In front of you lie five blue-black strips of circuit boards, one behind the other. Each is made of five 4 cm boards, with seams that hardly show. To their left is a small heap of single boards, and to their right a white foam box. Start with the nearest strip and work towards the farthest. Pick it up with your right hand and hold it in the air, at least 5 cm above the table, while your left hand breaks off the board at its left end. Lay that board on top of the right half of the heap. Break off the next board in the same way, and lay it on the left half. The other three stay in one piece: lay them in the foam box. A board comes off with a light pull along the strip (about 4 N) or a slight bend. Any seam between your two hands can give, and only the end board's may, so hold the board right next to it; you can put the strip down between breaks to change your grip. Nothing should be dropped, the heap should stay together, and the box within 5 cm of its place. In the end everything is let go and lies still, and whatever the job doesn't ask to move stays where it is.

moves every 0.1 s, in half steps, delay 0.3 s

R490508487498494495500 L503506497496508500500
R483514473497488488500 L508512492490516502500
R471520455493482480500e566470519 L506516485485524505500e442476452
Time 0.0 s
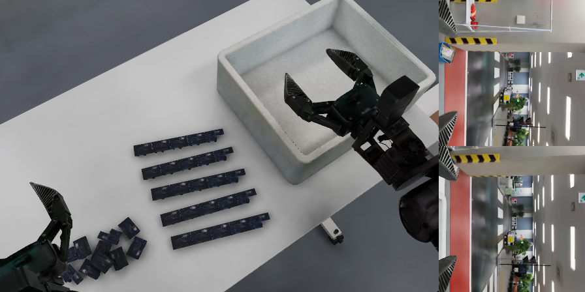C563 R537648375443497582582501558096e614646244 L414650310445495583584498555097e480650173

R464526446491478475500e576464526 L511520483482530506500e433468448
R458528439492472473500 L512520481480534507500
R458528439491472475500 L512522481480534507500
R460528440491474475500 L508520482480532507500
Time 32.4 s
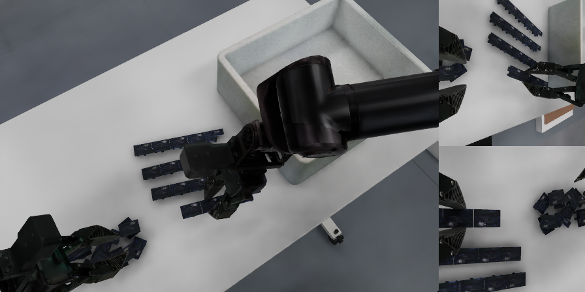C563 R496696317460591488472501596026e597608320 L459686295561568540554500416032e436629186

R498480504
R500480504
R498480504
R498482504
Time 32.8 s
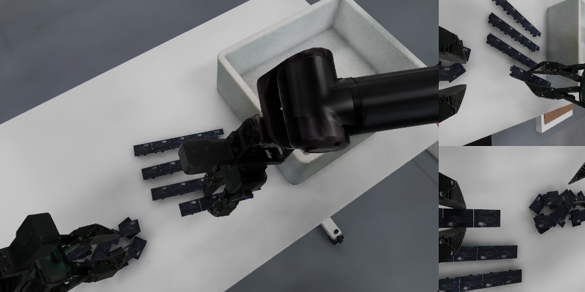C563 R496693317460591488472501596026e597607321 L459685295561568540554500416032e436629186

R498486504
R500492504
R500496504
hold
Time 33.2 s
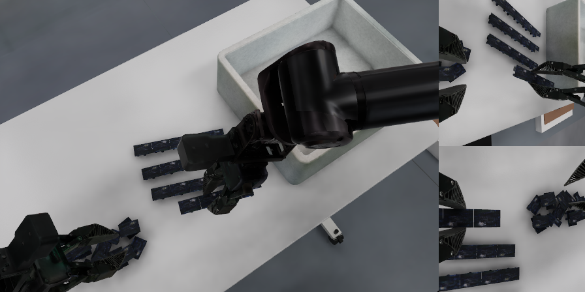C563 R496690317460591488472500596026e597606321 L459685295561568540554500416032e435629186

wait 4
L517502516500506500500
L535504530500514500500
L552504546500522500506
L555506549500524500506
L550506547500522500505
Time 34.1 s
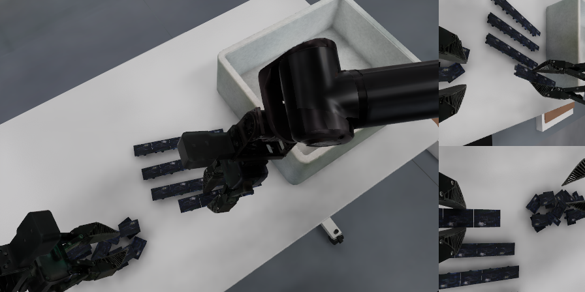C563 R496689317460591488472500596026e597605321 L462685298563568537551500414032e436629190

L551508543500518500506
L555508545500518500505
L558508542500518500500
L559512536500512500500
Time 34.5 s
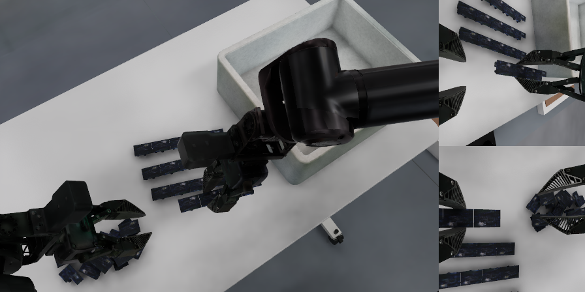C563 R496689317460591488472500596026e597605321 L472686307568568527537500407038e439631204

L564516529500508500500
L551514519
L538510512
L532510511
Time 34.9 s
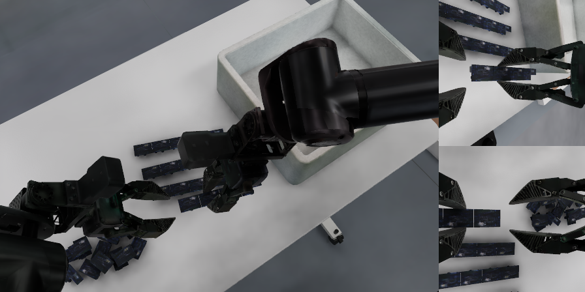C563 R496689317460591488472500596026e597605321 L484688314570568521529500404041e444632214

L526506506500502500460
L514504502500502500460
L504504500499500502467
L502504501499500502474
